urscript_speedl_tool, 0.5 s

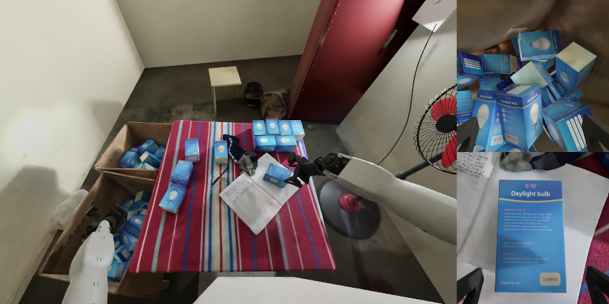R 283 734 360, -51 82 25, 43 0 90, 88. L -555 897 195, -30 86 42, 59 -17 79, 89. Base. Head 0 57. Camera 830, 0 84 55, 100 0 0

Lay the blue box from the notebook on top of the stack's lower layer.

speedl(in_tool([0.006, -0.006, 0.073, 0.01, 0.01, 0.00]), a=5) # right
rq_move(4) # right
speedl(in_tool([0.000, 0.000, 0.000, 0.00, 0.00, 0.00]), a=5) # left
rq_move(0) # left
set_base([0.000, 0.000, 0.000])
set_head([0.00, 0.00])
